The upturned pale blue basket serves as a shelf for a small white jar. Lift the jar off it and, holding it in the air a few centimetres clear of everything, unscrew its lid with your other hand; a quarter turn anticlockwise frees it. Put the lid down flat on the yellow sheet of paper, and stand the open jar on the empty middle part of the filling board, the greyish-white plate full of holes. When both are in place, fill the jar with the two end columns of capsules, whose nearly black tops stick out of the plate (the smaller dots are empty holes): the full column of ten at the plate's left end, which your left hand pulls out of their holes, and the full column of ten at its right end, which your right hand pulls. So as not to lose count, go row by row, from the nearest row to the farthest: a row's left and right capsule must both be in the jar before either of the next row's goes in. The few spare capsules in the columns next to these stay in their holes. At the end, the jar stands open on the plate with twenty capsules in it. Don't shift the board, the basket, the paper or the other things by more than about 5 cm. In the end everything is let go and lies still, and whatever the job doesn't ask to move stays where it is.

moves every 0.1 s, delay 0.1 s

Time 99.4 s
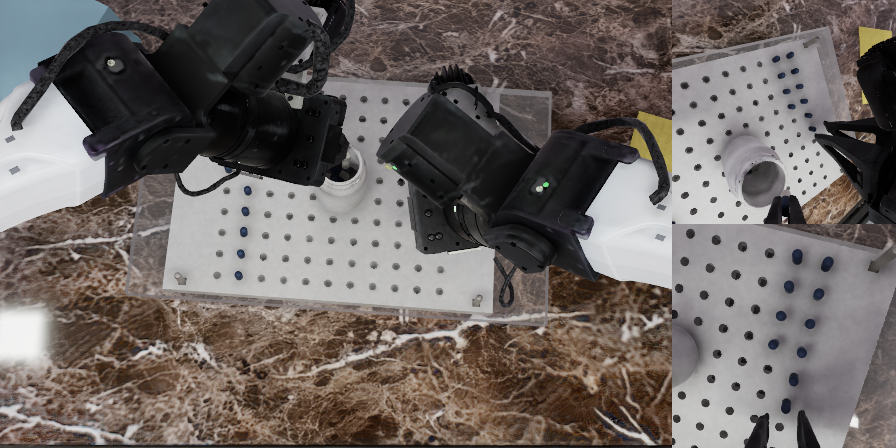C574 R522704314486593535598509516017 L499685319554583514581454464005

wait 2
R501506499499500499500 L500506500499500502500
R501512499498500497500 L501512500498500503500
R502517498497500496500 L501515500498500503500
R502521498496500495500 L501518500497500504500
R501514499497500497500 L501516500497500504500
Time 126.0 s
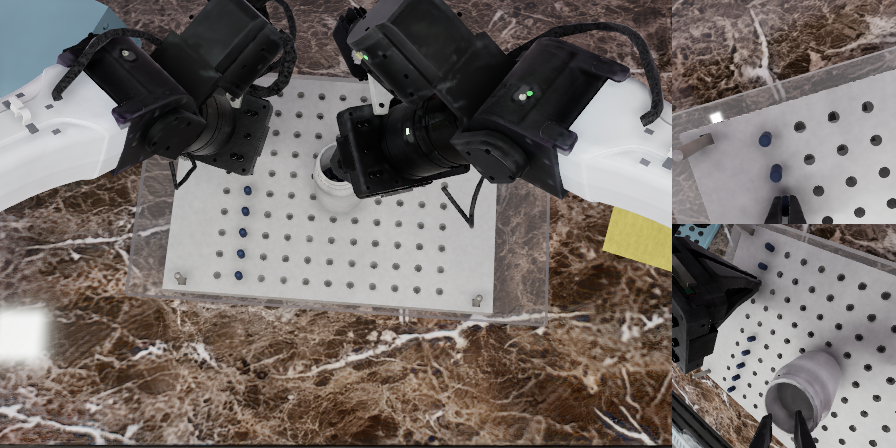C574 R500689318450585515584544531013 L473709334513594530594499465005

R547488526517514488500 L504452501507500490500
R556494533518517485500 L507428501511500485500
R554500533515516485500 L514417497510500480506
R549503532513515487500 L520418493507501478500
R538513527508511487500 L531440484499503478500
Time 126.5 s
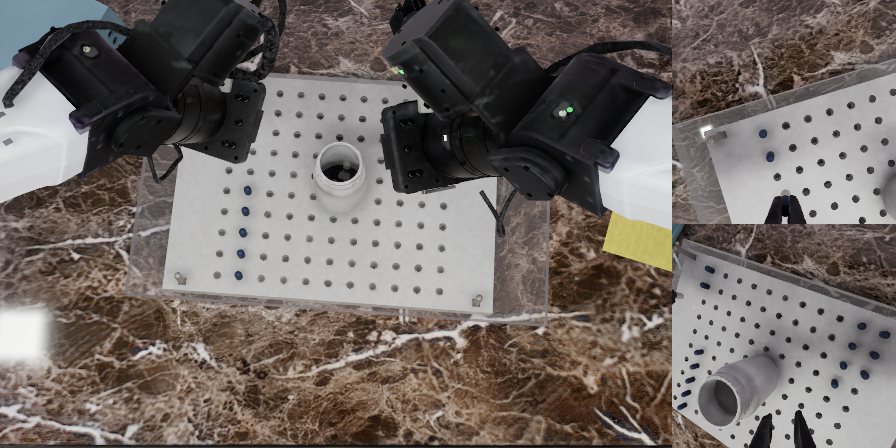C574 R513691323466589531593527525013 L475696334523590536593491464005

R529523520504508487500 L541457477492504479500
R521524516502505489500 L549466470488505478500
R519529513500504489500 L554469465487506478500
R517522511500504491500 L552479465486507481500
R515512511501503493500 L546488467487506485500
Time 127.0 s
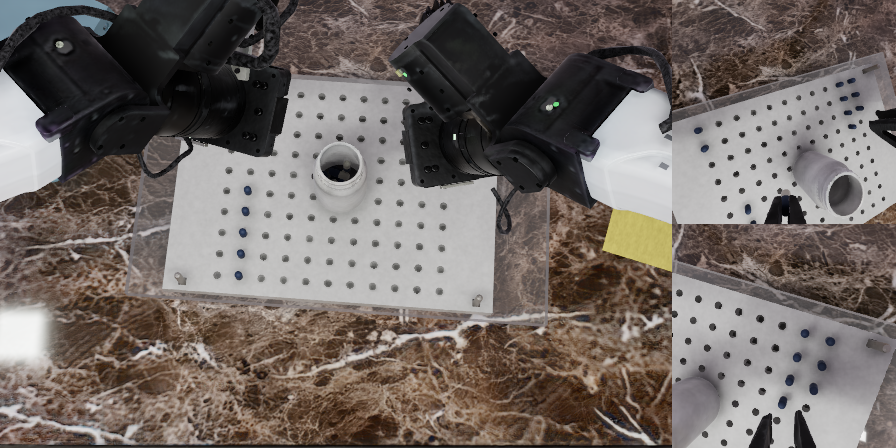C574 R520701326480592533597515518013 L488685327543586528587468463005

R513505511502503495500 L536494475489504489500
R512504510502502496500 L528495481492503492500
R511503510502502496500 L522490488496502493500
R510502509502502496500 L518486494499502493500
R510501509502502496500 L515483496500501494500
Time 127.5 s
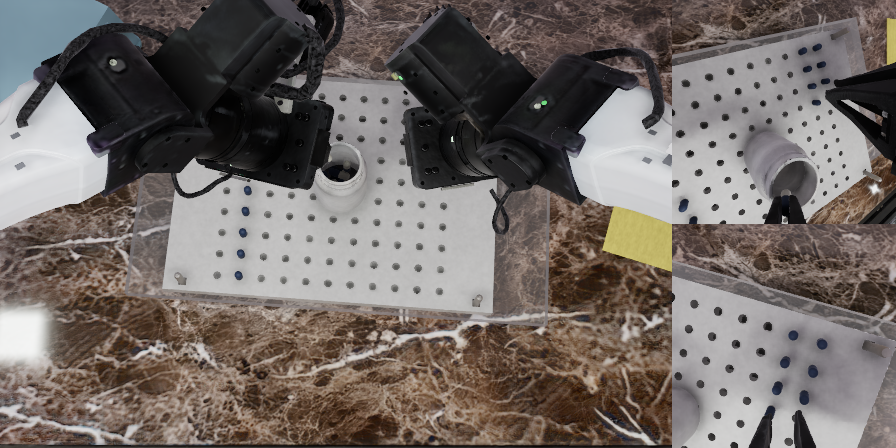C574 R521704327483593533598512517013 L495689320548586514584459465005

R510500508502502497500 L514482498501501494500
R510498508502502497500 L513482498501501494500
R509498508502502497500 L512483497502501494500
R509498507502501498500 L512483497502502495500
R506498505 L512483497502502495500
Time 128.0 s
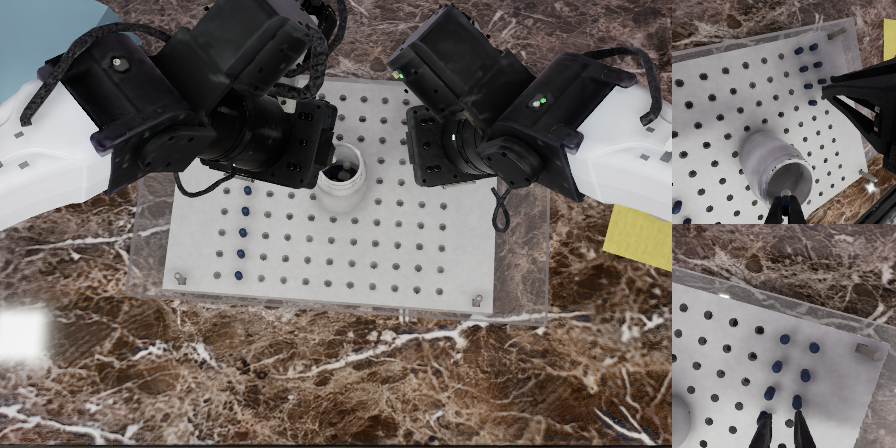C574 R523704328485593533598510516013 L496689319549586514584457466005

R503498502 L510484497502502495500
L507487499501501496500
L502492500
L500493501
L500494501
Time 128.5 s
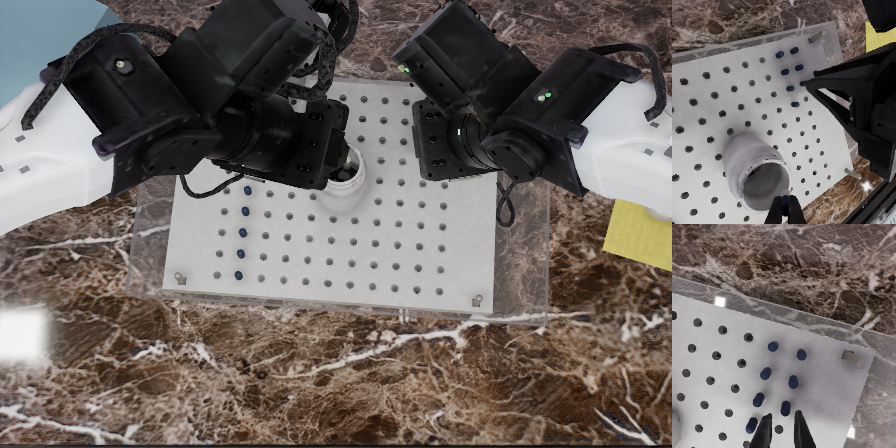C574 R524704329486593535598509516013 L499686319553584513581455464005

L499495501
L499495501
L499496501
L499496500
L499496500
L500497500
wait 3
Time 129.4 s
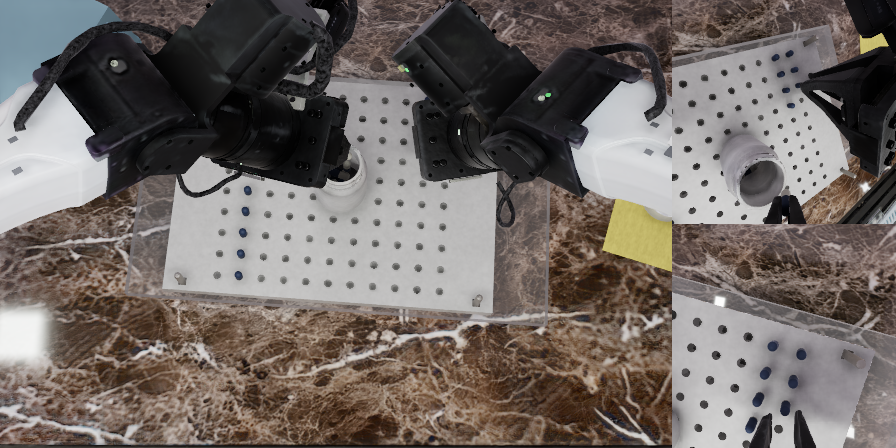C574 R524704329486593534598509516013 L499685319554583514581454464005

hold
R500505499499500499500 L499507500499500502500
R501511498498500498500 L499512500498500503500
R502516498497500497500 L499516501498500503500
R502522497496500496500 L499519501497500504500
R502522497496500496500 L499519501497500504500
R502521497496500496500 L500519500497500504500
R502516498497500497500 L500519500497500504514
R501513498497500497500 L500518500497500504514
R501512498498500497500 L500518500497500504511
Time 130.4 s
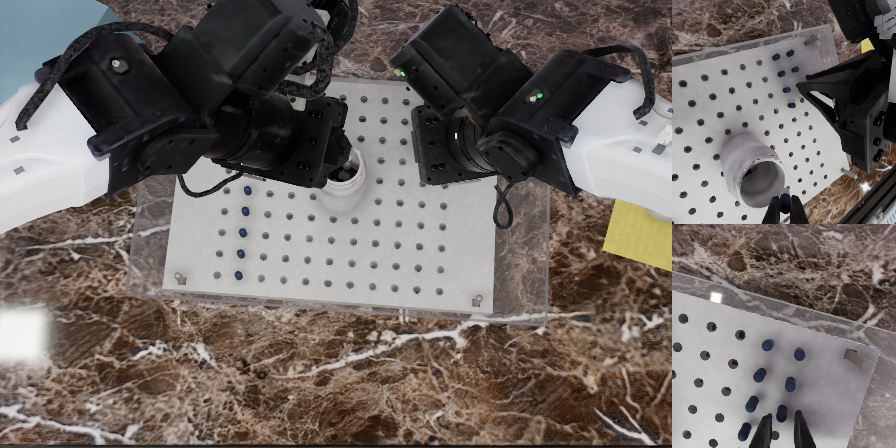C574 R524707329488594533598507516013 L499685319553583513581454464012

R501512498498500497500 L500517500497500504500
R501510499 L499516499497500503500
R501505501 L498511499498500503500
R500502501 L498498498500500500500
R500502501 L498489498502500498500
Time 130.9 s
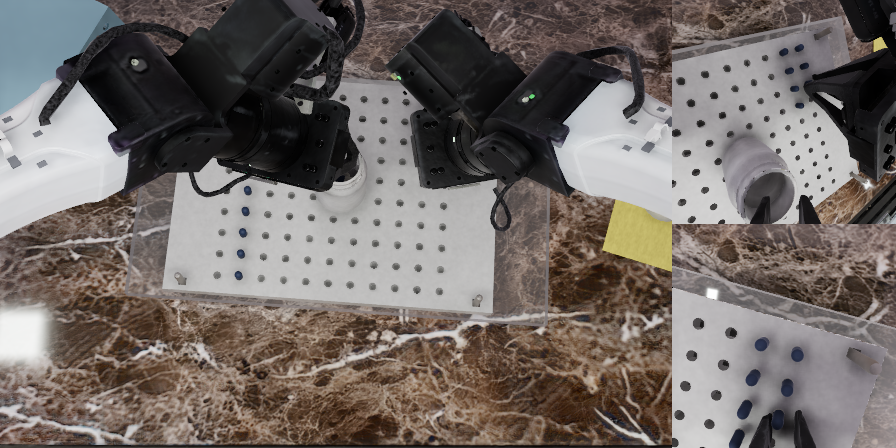C574 R525709328490595531599506516013 L500689319551585512582455465018

R500502500500500500492 L494481499504499498500
R500502501500501500492 L491472500506499498500
R500490501502500502500 L479476510511498504500
R500478501504501504500 L468482520516497510500
R496453502507500510500 L454493536520495516500
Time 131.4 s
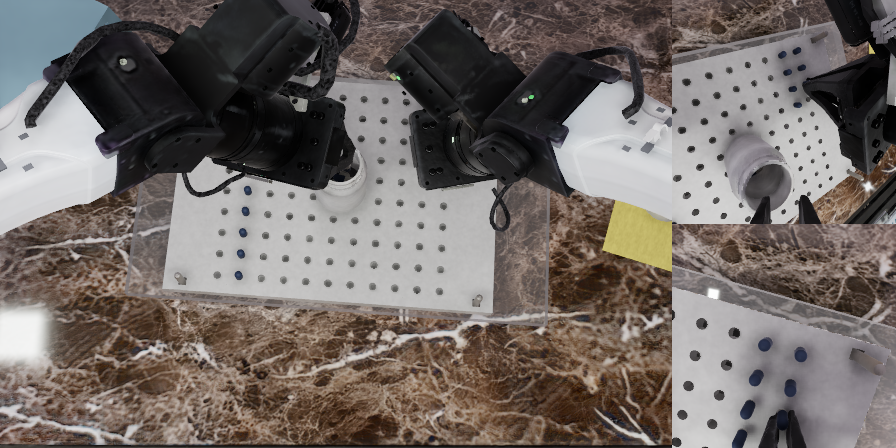C574 R524709328489594531599506516005 L498686319551585515583457464018

R493428502511499516500 L443501549523494520500
R485419499510498520506 L441508551519493520500
R477422495507495522500 L443515545515494520500
R466445487500492521500 L457526530508496518500
R458462482494489521500 L468539518502498517500
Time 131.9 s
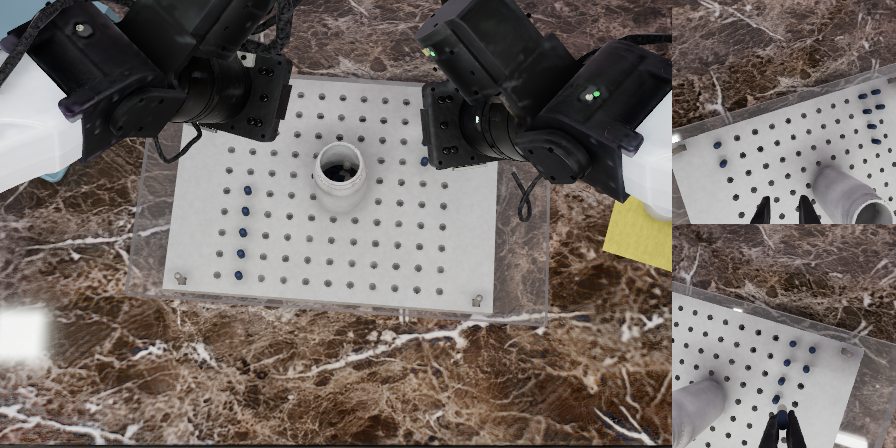C574 R522690329475589539597519519005 L483688335533588534591480464018

R452470476491486521500 L476545511498499516500
R446472472489484521500 L479546507497500514500
R448480473489485518500 L481533506499500511500
R453490475489487515500 L482520506500499508500
R465500478490490510500 L486512506501499506500
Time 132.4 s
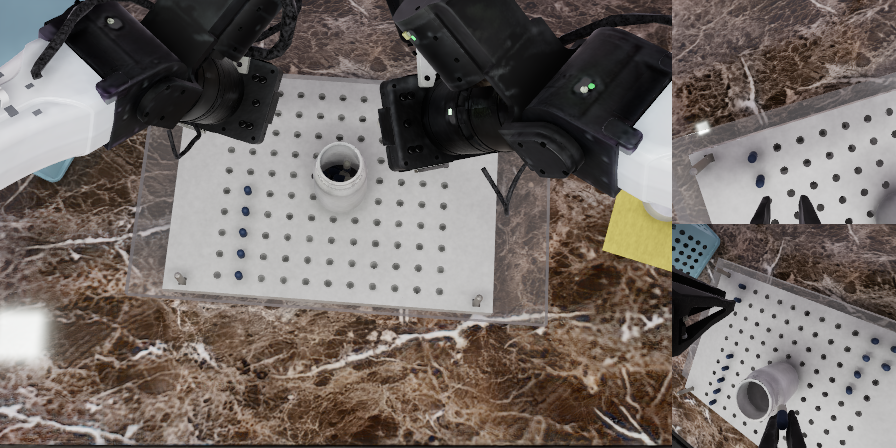C574 R506684322454585525587538530005 L478701338520592532593492464018

R473502483492493508500 L488512505501499505500
R479496490495496507500 L489511504501499505500
R483490495497497507500 L489509504501500504500
R485486497499498507500 L490508504501500504500
R486485498499499507500 L490507504501500504500
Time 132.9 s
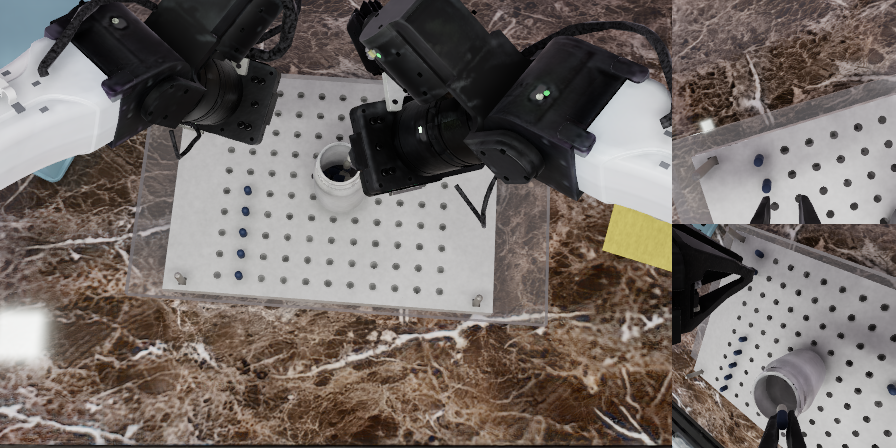C574 R502689319452586517586541531005 L477702338519593532593493465018

R488486498499499507500 L490507503501499504500
R488487498499499506500 L490506503501499503500
R489488498500499506500 L491506503501499503500
R492491499500499504500 L493505502
R495495499 L497502501
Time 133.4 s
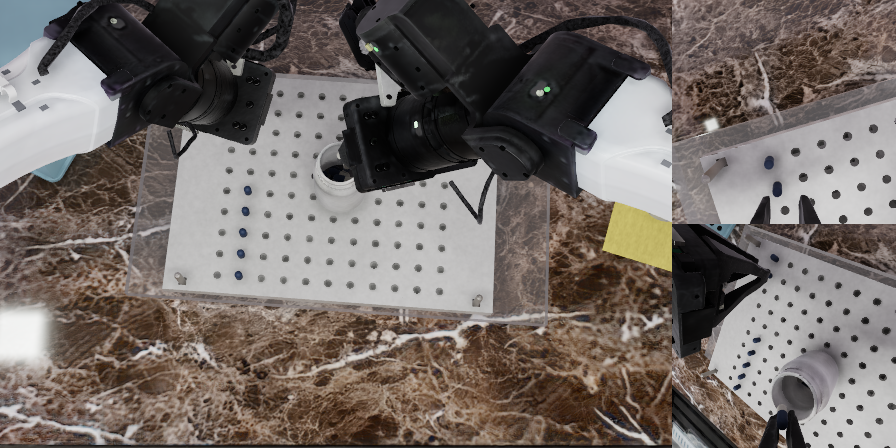C574 R500686318449584515583545532005 L475704339516593533594496465018

R497496501
R499498502
R499499501
hold
hold
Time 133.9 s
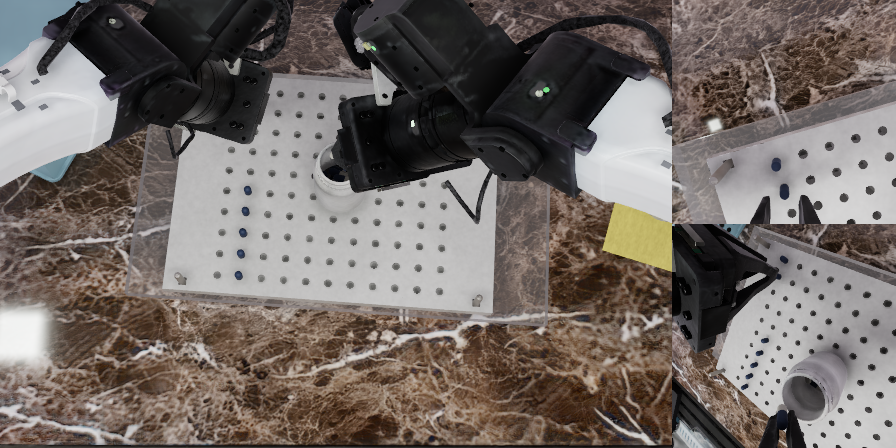C574 R499685318447583515583547532005 L474704340515593533594497465018

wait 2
R501506500 L500506498499500501500
R501512501499500498500 L500512498497500502500
R501516500498500497500 L499517497497500503500
R502520499497500496500 L499518497496500503500
R502518499497500496500 L500511498497500502500
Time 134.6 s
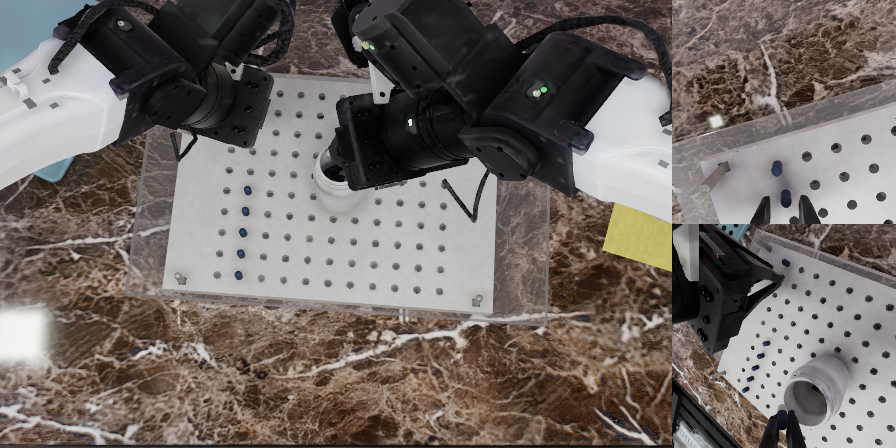C574 R498686318447583515583547532005 L474708339513594531594498465018

R503514499498500497500 L501505499
R503509499499500497514 L501502499
R503507499499500498508 L501502499
R503501499500500499505 L501502499
R503495499501500500500 L501502499
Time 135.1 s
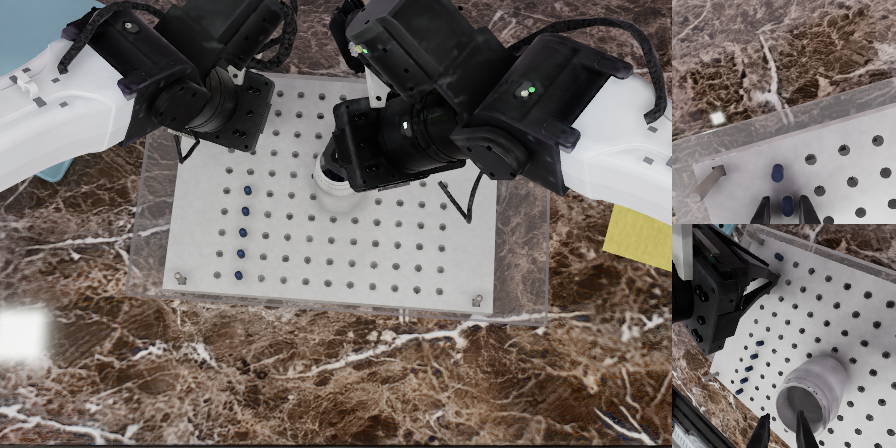C574 R498688318448584514583546531014 L474709339512595530594499465018

R507487500503501500500 L501501499499500500488
R510479501505502501500 L501501499499500500488
R523483509510506496500 L502489500502500498493
R535487517513509491500 L502477500504500496500
R551497529516514485500 L504453500507500491500
